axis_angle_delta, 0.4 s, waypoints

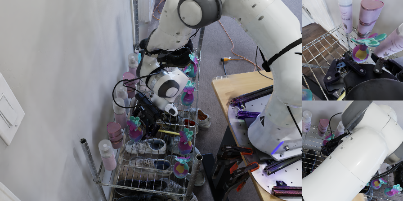R 464 -197 -181, 60 37 -71, 52 -86 0, 87. Camera 448 477 856, -5 -64 -77, -100 8 -1

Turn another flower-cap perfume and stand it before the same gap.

position: -5.8 -1.7 8.3; rotation: 0.02 -0.02 1.00 9.0; gripper: 8.7
